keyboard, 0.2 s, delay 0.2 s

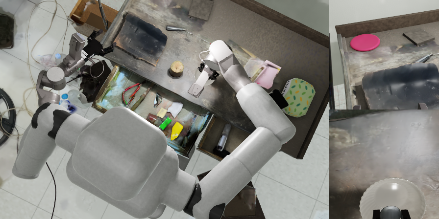R 186 1197 334, 0 100 1, -82 0 57, 25. L -228 1096 457, 66 29 70, 72 2 -69, 70. Camera 1259, 0 99 15, 100 0 0

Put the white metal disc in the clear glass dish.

R> r1 s1 x9
